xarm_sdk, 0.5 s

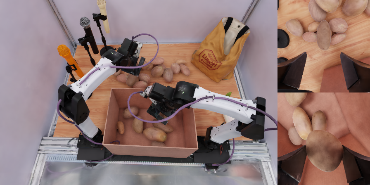R 98 -64 191, 20 25 -95, 84 -54 4, 80. L 350 115 201, 58 -14 -80, -38 -92 -11, 80. Camera -200 15 947, 48 6 -88, 3 -100 -5
right.set_servo_cartesian([98.2, -64.4, 190.7, 177.8, -18.3, 57.9])
right.set_gripper_position(743)
left.set_servo_cartesian([349.7, 114.6, 200.6, -172.2, -35.7, -27.3])
left.set_gripper_position(748)

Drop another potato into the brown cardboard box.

right.set_servo_cartesian([97.9, -65.6, 198.0, 178.7, -19.6, 58.7])
right.set_gripper_position(359)
left.set_servo_cartesian([356.6, 116.4, 191.4, -171.7, -36.2, -26.1])
left.set_gripper_position(739)
